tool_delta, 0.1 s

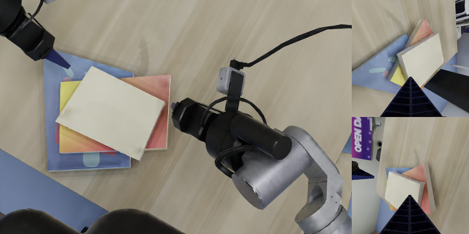R 0 1001 202, -50 69 52, 75 65 -14, 0. L -210 1023 288, 57 76 -29, 52 -62 -60, 0. Camera 1161, 0 98 18, 100 0 0

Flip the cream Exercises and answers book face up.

R483502500495490508500 L500500500
